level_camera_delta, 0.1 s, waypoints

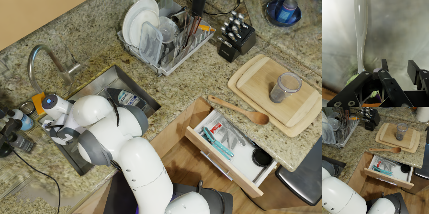R -458 1171 468, -2 99 10, -83 -7 56, 37. Camera 1081, 0 90 44, 100 0 0

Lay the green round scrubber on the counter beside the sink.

R532496481500499499499
